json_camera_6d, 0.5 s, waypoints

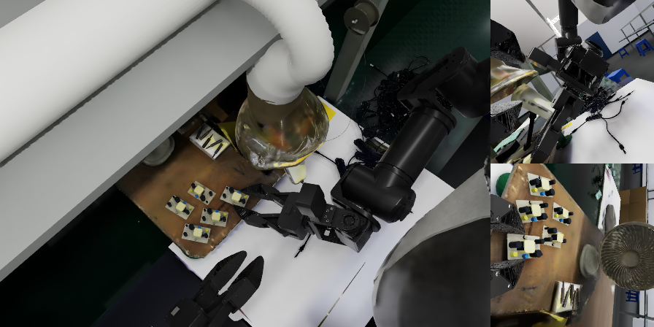R -9 82 786, -83 -18 53, 41 -84 36, 33. L 9 162 598, 65 -63 43, -52 5 86, 49. Camera 855, 0 -40 -92
{"right": {"position": [-0.009, 0.082, 0.786], "rotation": [-0.374, -0.515, -0.771, 0.412, -0.837, 0.359], "gripper": 0.033}, "left": {"position": [0.009, 0.162, 0.598], "rotation": [0.563, 0.773, 0.293, -0.516, 0.052, 0.855], "gripper": 0.049}}

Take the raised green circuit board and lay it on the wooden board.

{"right": {"position": [-0.011, 0.083, 0.793], "rotation": [-0.376, -0.514, -0.771, 0.413, -0.838, 0.357], "gripper": 0.000}, "left": {"position": [0.009, 0.162, 0.598], "rotation": [0.563, 0.773, 0.293, -0.515, 0.052, 0.855], "gripper": 0.050}}
